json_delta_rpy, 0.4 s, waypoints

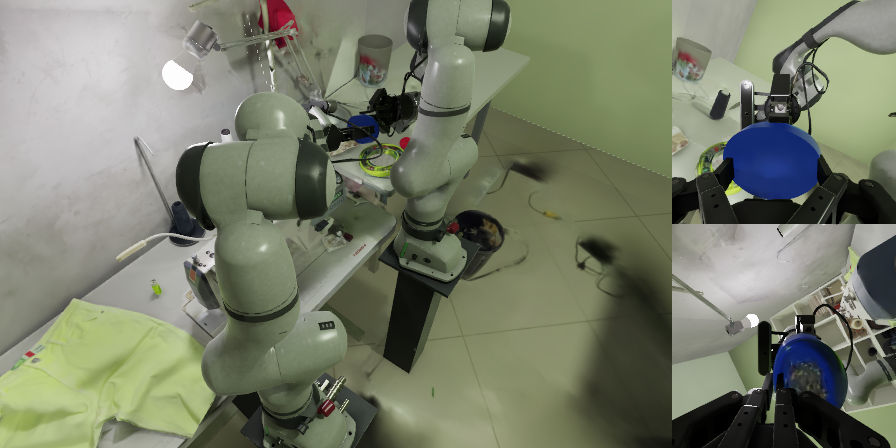R 249 -366 364, 26 93 26, -42 35 -84, 8. L 238 -339 333, -25 -93 -25, -87 10 49, 86. Camera -279 510 1064, 39 -53 -75, -81 -58 0

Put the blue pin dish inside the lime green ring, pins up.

{"right": {"position": {"x": -0.4, "y": -0.4, "z": 0.3}, "rotation": {"roll": 0.5, "pitch": 0.0, "yaw": 0.4}, "grip": 0.00}, "left": {"rotation": {"roll": 0.0, "pitch": -0.2, "yaw": 0.0}, "grip": 1.00}}
